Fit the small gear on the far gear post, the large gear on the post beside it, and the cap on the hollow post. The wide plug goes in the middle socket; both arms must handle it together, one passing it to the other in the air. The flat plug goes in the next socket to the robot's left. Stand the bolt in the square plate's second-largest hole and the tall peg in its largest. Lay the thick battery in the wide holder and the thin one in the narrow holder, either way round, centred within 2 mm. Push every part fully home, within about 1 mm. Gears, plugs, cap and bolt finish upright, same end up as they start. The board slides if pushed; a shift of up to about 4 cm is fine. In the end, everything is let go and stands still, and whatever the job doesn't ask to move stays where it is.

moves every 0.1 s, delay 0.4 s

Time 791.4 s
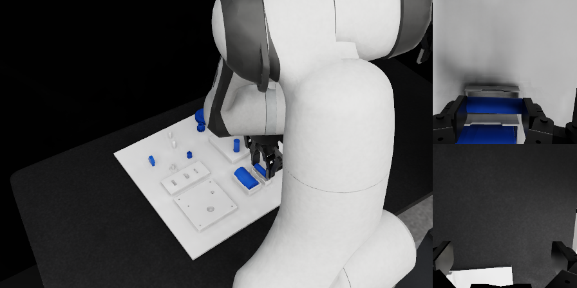C547 R601649453499600500550501413085e659565350 L525713425502600497557496418046e524564352

L500503499499500499490
L500506499498499499490
L500506500
L500506501
L500506502
L500504501
L500502501
L501502501
L501502501
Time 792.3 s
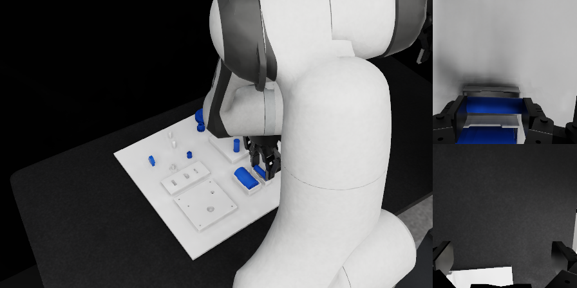C547 R601649453499600500550501413085e659565350 L524715425503600495557494418046e523565353

L501502501
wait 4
L501502501
L501503502500500499490
L501503502
L500502502
L499500502
L499499503500499500490
L498499504501500500490
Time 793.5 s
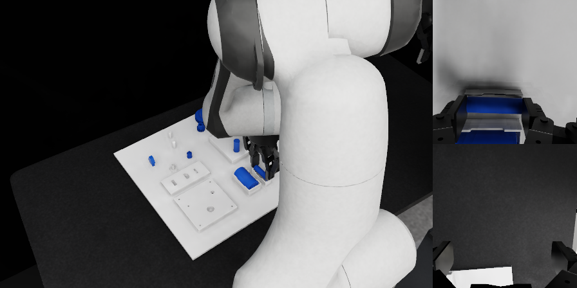C547 R601649453499600500550501413085e659565350 L524716426503600495557494418046e523566354

L498498504502500501490
L498499504503500502490
L498499505504500502490
L498500505505500503490
L498501505506500504490
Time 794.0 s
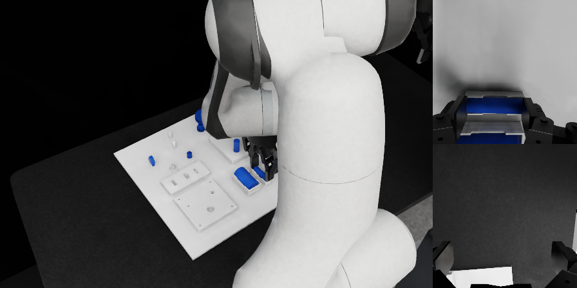C547 R601649453499600500550501413085e659565350 L524717426503600494558493419046e522566355

L499502503506500503490
L499502503505500502490
L500503502505500501490
L500504501504500501490
L500504501504500501490
L500503501503500501490
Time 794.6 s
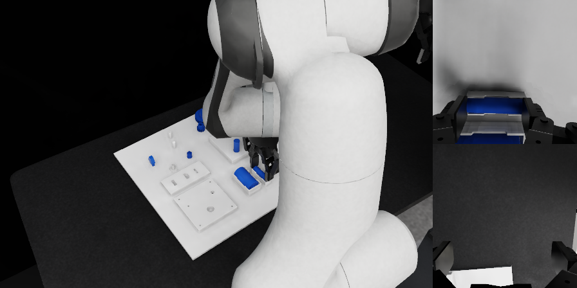C547 R601649453499600500550501413085e659565350 L524717426501600496557496418046e523566355

L500503501503500501490
L500503501503500501490
L500503501503500501490
L500503501503500501490
L500503501503500500490
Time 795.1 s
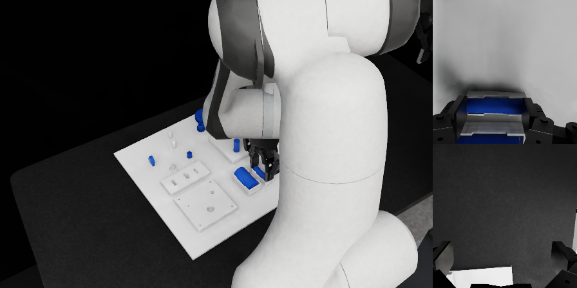C547 R601649453499600500550501413085e659565350 L524717426501600497557497418046e523566355

L500503501503500500490
L500500499501500500539
L501497497500500500539
L500490497500500500539
L500482498501501501532
L494471507502500501520
L487461515502500501508
L478459524
L472462529
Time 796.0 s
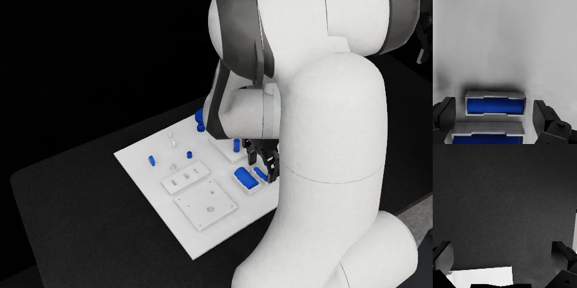C547 R601649453499600500550501413085e659565350 L524717426501600496557497418077e523566355

L470469530
L473482527501500499500
L477492524
L482501520
L485504517
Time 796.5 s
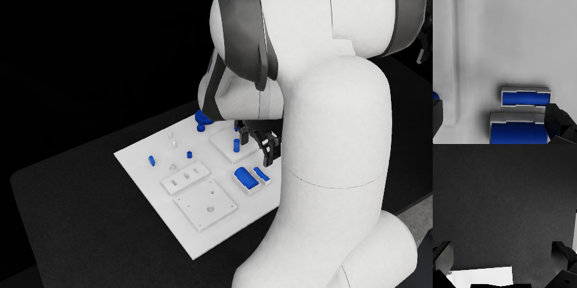C547 R601649453499600500550501413085e659565350 L517707437499600499557499418085e523566354

L488503514
L490503510
L492502506
L493501504
L493501503501501501500
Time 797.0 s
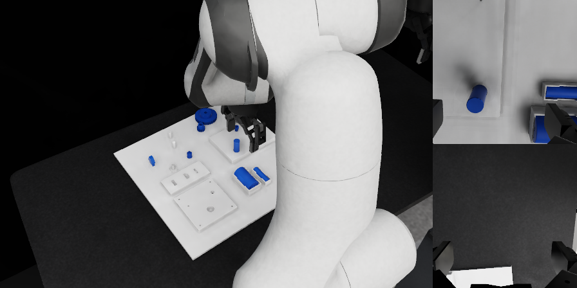C547 R601649453499600500550501413085e659565350 L512708444500600499558499419085e520568357

L493501503
L492501504
L493499504502502501500
L494496504502502501500
L494494504502502502500
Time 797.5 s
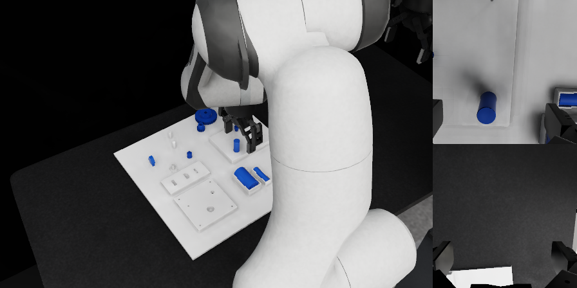C547 R601649453499600500550501413085e659565350 L511711445501600498559497419085e518570361

L494493504503502502500
L494492503503502502500
L495492503502502502500
L495493501
L496493500
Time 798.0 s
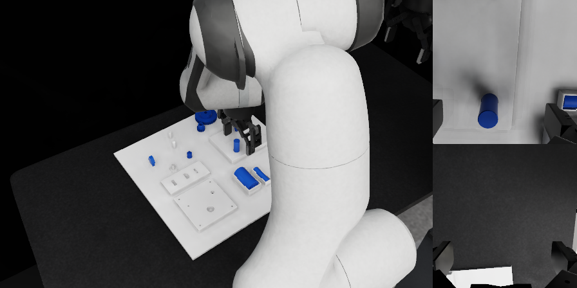C547 R601649453499600500550501413085e659565350 L511713445502600498559497419085e518571362

L497494498
L498495497
L500496497
L502497497
L503499496
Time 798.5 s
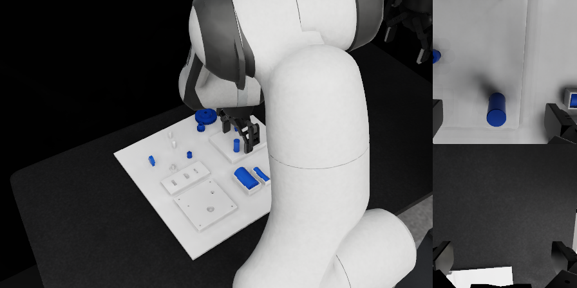C547 R601649453499600500550501413085e659565350 L509712447500600499557499418085e517571362

L503500495
L502500495
L500500496
hold
hold
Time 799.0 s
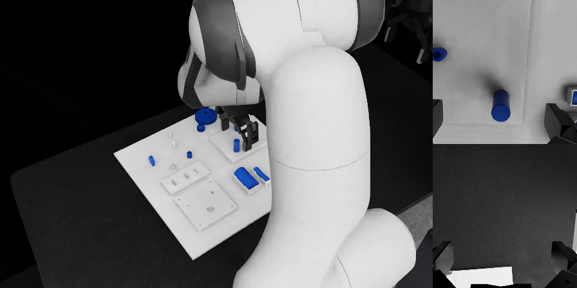C547 R601649453499600500550501413085e659565350 L509711447500600500557500418085e517571361

hold
hold
hold
L501500501500500500460
L501500501500500500460
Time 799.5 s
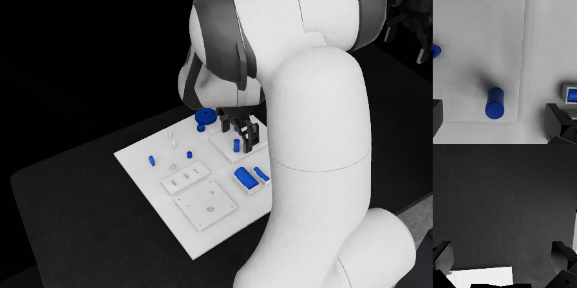C547 R601649453499600500550501413085e659565350 L509711446500600499557500418085e518570361

L501500501500500500460
L500500501500500500460
L500500501500500500460
L500500501500500500460
L500500501500500500466
L500500501500500500482
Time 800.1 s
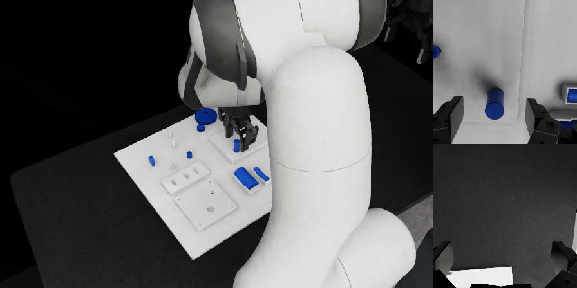C547 R601649453499600500550501413085e659565350 L509711446500600499557500418039e518570361

L500501500500500500485
L500501500500500500485
L500501500500500499485
hold
hold
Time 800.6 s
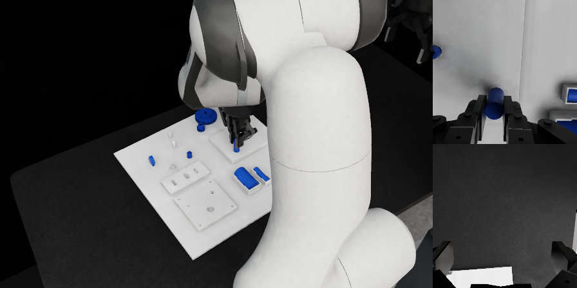C547 R601649453499600500550501413085e659565350 L509711446500600500557500418015e518570360

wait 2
L500497501501500500490
L500493501
L500489501502500501490
L500484501
L500480501503500502490
L500477501504500502490
L497475494503500502490
L495474487
L490478473500500500490
L487482459
L488487456497500498490
L488491452497499498490
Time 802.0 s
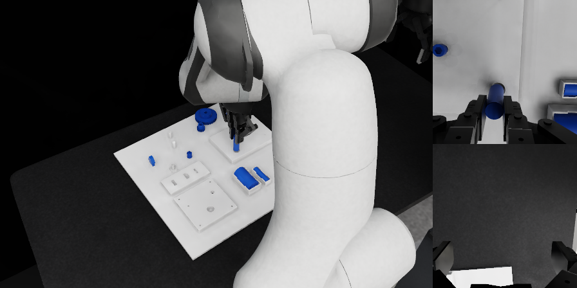C547 R601649453499600500550501413085e659565350 L509705446498600502556503418015e520567356

L489493452497499498490
L488495451497499498490
L492495461
L491497461498499499490
L490498459497499499490
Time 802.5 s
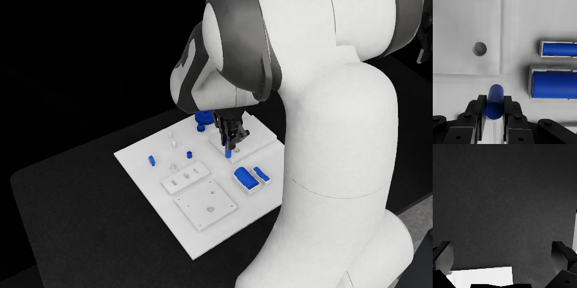C547 R601649453499600500550501413085e659565350 L503702432499600499556500417015e522563347

L488500456497499498490
L490499464498499498490
L490500467498499498490
L492501471
L494502474
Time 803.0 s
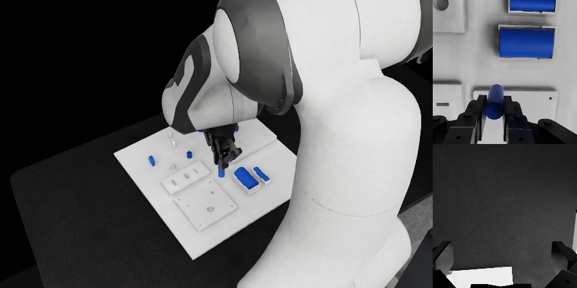C547 R601649453499600500550501413085e659565350 L498703416501600494556495417015e524560340

L495502477499499499490
L496502481
L497500487
L497501491
L497502493
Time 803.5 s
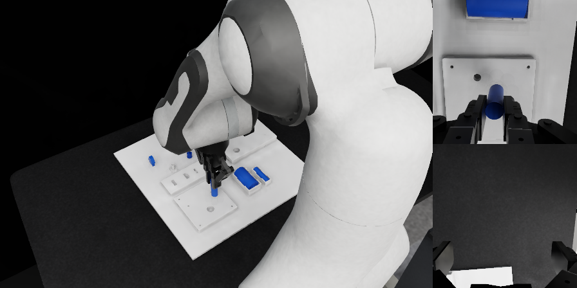C547 R601649453499600500550501413085e659565350 L494705406502600491556491418015e525559336

L497503494
L497504494
L496505494
L496505495501500500490
L497504497
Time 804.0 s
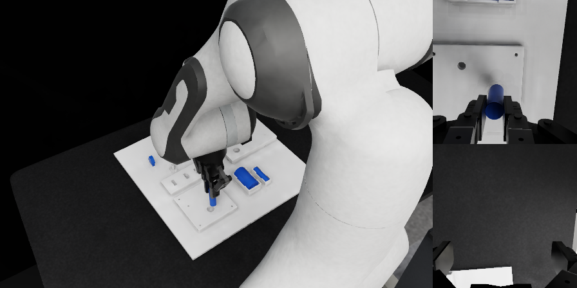C547 R601649453499600500550501413085e659565350 L494706402503599490556490418015e525559335

L497503500
L497502501
L497502501
L497502501
L497502501
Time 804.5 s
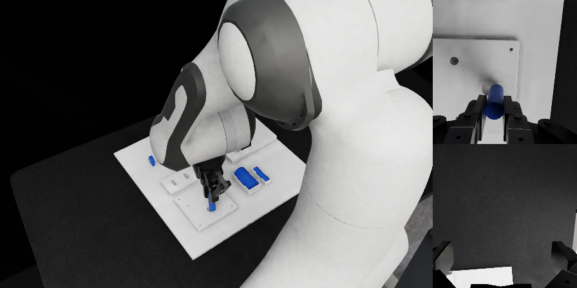C547 R601649453499600500550501413085e659565350 L493707400503599490556490418015e525559335

L498502501
L499502501
L500502501
L501502501
L501501501
L501501501
L501501501
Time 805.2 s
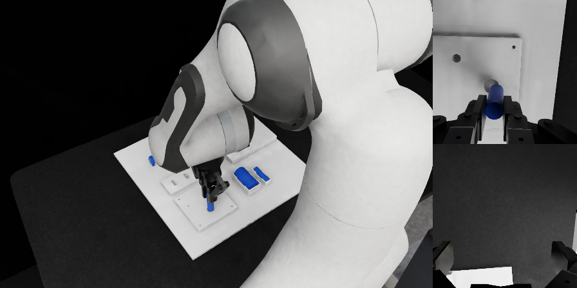C547 R601649453499600500550501413085e659565350 L492707400503600491556491418015e525559335

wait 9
L499503502500499499490
L499505503500498498490
L499507503
L499507504
L500506504
L500505505
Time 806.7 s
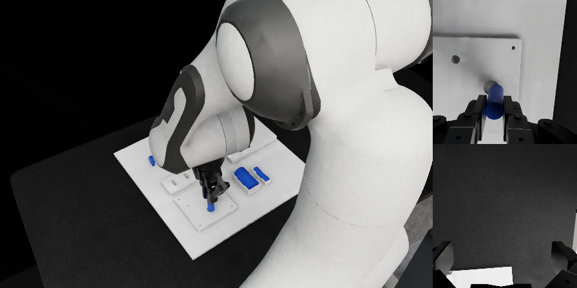C547 R601649453499600500550501413085e659565350 L492708400503600491556491418015e524559336

L500505504
L500505504
L499506504500499498490
L499507505
L499507505499499497490
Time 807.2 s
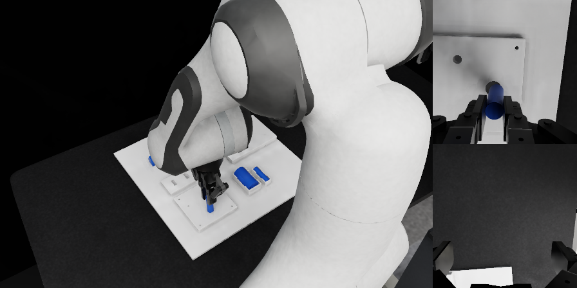C547 R601649453499600500550501413085e659565350 L492709401503600491557490418015e523560337

L499508505499499497490
L499508505499499497490
L499508505499499497490
L499508505500499497490
L499508504
L499508504
L499508504
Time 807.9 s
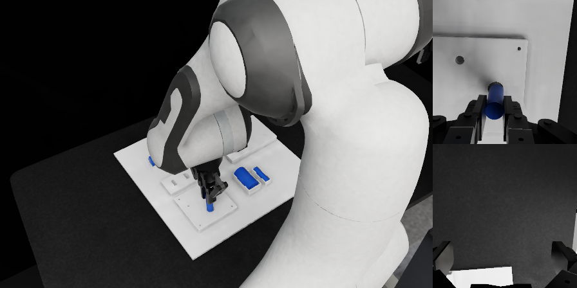C547 R601649453499600500550501413085e659565350 L492709401504599490557490418015e523560338

L499508504
L499508504
L499507505
L499507505
L498507506
L498507506
L498507507
L497507508
L497507508
L498507508
L498507507
L498507507
L498507507
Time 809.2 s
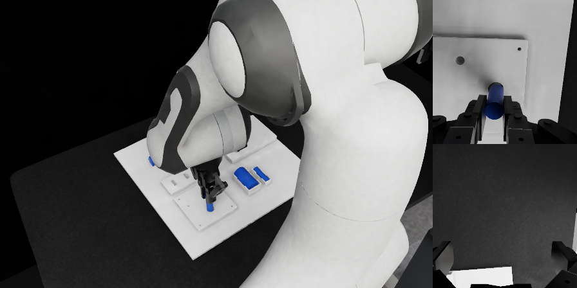C547 R601649453499600500550501413085e659565350 L492709401504599490557490418015e523560338

L498507507
L498507507
L498507507
L501501501500499499490
L505495496500500500490
L505492496
L505489495501500501490
L504485495502500502490
L503481495503500502490
L503485494
L503491493
L504496492500499500490
L504501493
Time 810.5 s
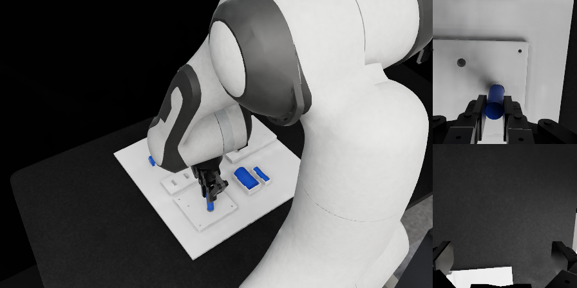C547 R601649453499600500550501413085e659565350 L492708402503600491556491418015e523560337

L503503494
L503502495
L502502496
L502501496
L502501496
